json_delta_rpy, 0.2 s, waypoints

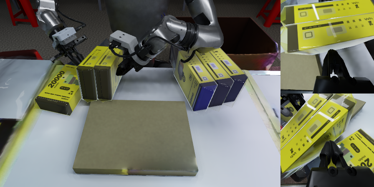R 163 -155 85, 46 63 -62, 73 -67 -14, 0. L 177 -47 80, -10 -65 -75, -93 33 -15, 0. Camera 603 29 433, -69 -2 -72, -3 100 0

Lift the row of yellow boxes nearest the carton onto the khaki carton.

{"right": {"position": {"x": -11.3, "y": 21.0, "z": 11.5}, "rotation": {"roll": 3.6, "pitch": -1.5, "yaw": 3.9}}, "left": {"position": {"x": -15.7, "y": -8.3, "z": 8.7}, "rotation": {"roll": -3.0, "pitch": -1.2, "yaw": -2.4}}}
